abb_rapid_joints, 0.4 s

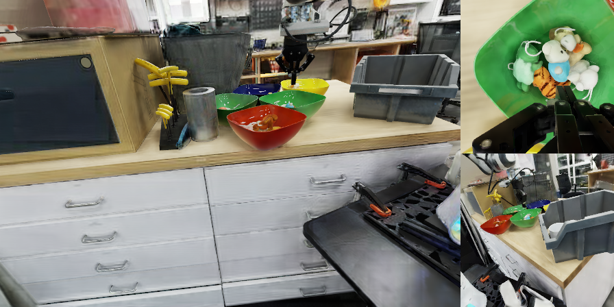R joints 4 4 2 -122 -2 127 37, 550 51 143, 0 -1 -100, 51 86 -1, 3. Camera -96 574 309, 82 -33 -48, -41 -91 -8
MoveAbsJ [3.8,4.4,1.8,-122.3,-2.4,127.2,36.7], vmax, fine, tool0;
g_MoveTo 3.3;

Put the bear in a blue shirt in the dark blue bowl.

MoveAbsJ [3.5,7.9,2.6,-124.3,-2.1,132.7,23.4], vmax, fine, tool0;
g_MoveTo 47.6;
